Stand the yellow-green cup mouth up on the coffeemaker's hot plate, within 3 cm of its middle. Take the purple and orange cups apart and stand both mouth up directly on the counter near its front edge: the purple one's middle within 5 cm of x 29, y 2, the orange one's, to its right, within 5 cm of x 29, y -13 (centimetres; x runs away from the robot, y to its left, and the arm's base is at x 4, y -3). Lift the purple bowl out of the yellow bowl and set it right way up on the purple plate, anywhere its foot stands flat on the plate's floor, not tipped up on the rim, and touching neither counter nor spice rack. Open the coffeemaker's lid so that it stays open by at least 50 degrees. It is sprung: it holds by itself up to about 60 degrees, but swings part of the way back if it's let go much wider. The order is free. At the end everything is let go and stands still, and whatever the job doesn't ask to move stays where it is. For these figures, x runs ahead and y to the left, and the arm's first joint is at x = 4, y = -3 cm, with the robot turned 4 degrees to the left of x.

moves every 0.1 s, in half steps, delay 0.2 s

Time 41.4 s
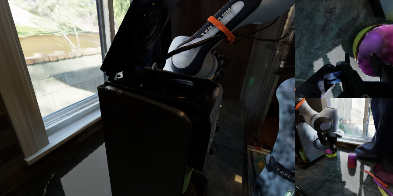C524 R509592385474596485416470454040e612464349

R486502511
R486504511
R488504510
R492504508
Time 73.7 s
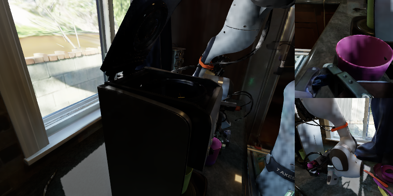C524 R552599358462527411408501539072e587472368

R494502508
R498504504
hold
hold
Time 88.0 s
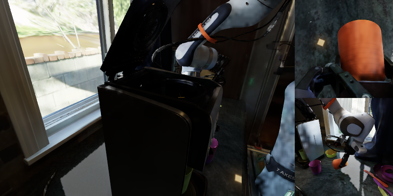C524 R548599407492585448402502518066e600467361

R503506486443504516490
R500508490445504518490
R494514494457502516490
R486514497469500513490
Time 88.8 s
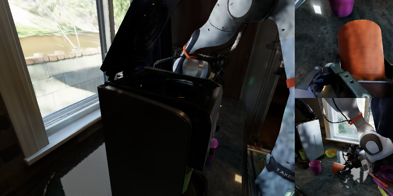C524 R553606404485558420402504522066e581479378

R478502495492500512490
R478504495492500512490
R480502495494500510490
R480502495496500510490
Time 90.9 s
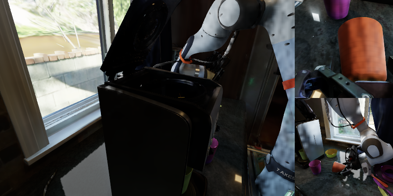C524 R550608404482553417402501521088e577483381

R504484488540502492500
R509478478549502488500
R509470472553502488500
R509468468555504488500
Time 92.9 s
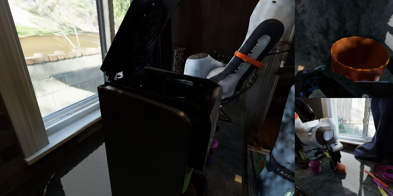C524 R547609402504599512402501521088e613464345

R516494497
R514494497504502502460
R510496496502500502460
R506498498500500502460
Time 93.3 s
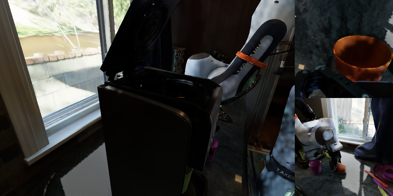C524 R549609402504599514402501522086e614464344

R502500498500500500460
R500492500496500500460
R498482500494500500460
R500466500482500503460
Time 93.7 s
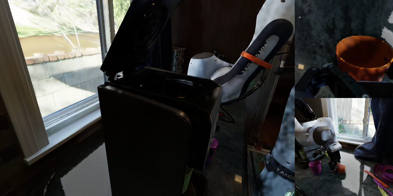C524 R550608402503599514402500522072e617464342

R502452498472500505490
R504452498458498508490
R502458496450496510490
R502470494443496512490
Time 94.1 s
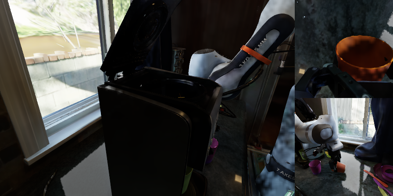C524 R551605402501600508403499524072e620464342

R500478494441496512490
R498484494439496514490
R498488498439494512490
R502490498439496512490
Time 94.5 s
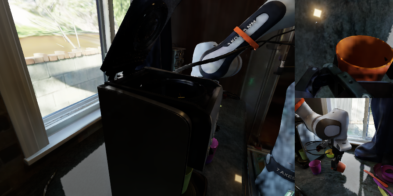C524 R554599400493597479403499525072e625465346

R506492500441496512490
R514492499441498512490
R520492497441498512490
R522490497441500512490
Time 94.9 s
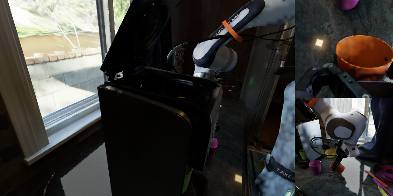C524 R557597397486586452403499526072e619465353

R524490497443500514490
R526490501443502514490
R530490503443502514490
R532492505445504516490
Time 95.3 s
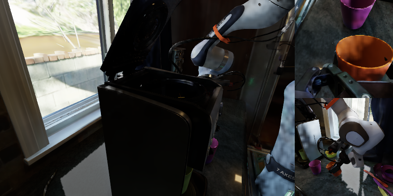C524 R562595393480568429404500527072e608466361

R532494507445504516490
R526504509449504516490
R519512513453504514490
R507516518470502511490
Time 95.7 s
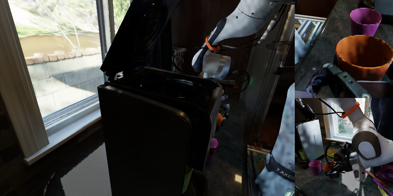C524 R569592389474544414404501530072e594471371

R497522520480500507490
R489522522486498505490
R485518521490498506490
R487518521492500506490
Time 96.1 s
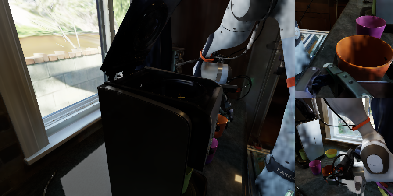C524 R572594389471532410405502531072e586478380

R487516521494502506490
R487516521494502506490
R487516521494502506490
R487514521496502506490
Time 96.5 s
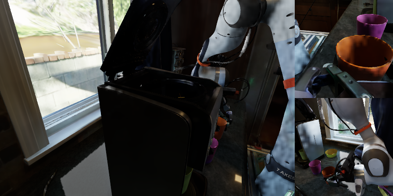C524 R572597389472529408405502530072e582481383

R487510521496502506490
R487506521
R485502521
R485502521
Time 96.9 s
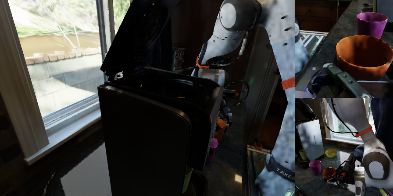C524 R572599389471527408405502530072e581483385

R485500521
R489502518
R494504512
R498504506
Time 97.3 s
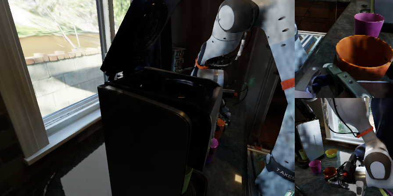C524 R570598391470526408405500531072e580484386

hold
hold
hold
hold
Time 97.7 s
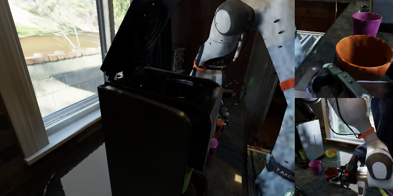C524 R570599391470525408405500531072e578486387

hold
R500498498502500498517
R500498498502500498517
R500498498502500498517
R500498500502500498511
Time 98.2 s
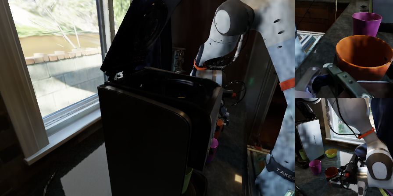C524 R570599392470525408405500531077e578486387

R504490508
R505482518
R513460537
R520440553
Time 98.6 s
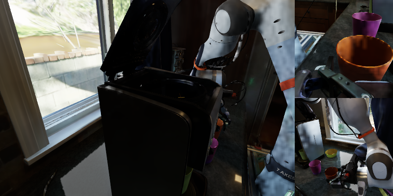C524 R570599392470525408405500531088e579486387

R524408557
R526388555
R520364541
R515350527
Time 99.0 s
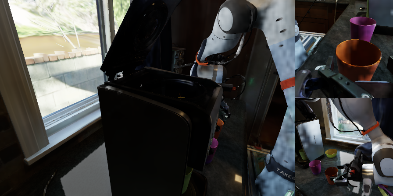C524 R571592398470526408405499531088e582484387

R510364512
R508386502
R508428494
R508460492
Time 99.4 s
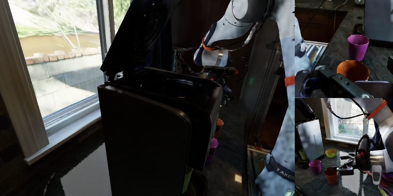C524 R573573404469526408405499532088e590477382

R508484492
R508494490494498496500
R508496490494498496500
R508498490494498496500
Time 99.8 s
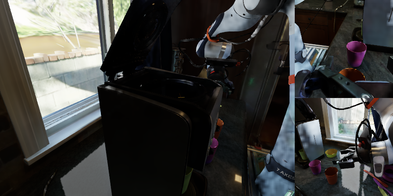C524 R573566404469527409405498532088e594474378

R506500494
R504500496
hold
hold
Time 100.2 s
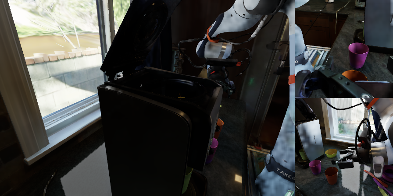C524 R574565403470526408405500531088e594474378

hold
hold
hold
hold
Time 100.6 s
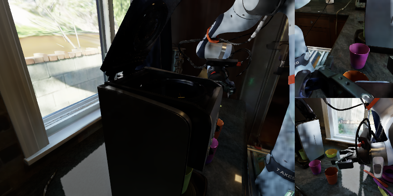C524 R574566403470525408405501531088e594474378

hold
hold
hold
hold
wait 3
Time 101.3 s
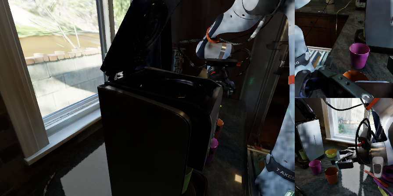C524 R574565403470525408405501531088e594474378

hold
hold
hold
hold
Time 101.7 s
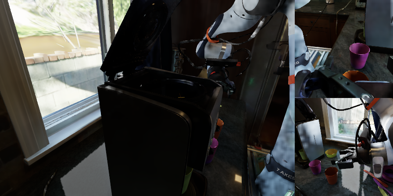C524 R574565403470526408405501531088e594474378

done
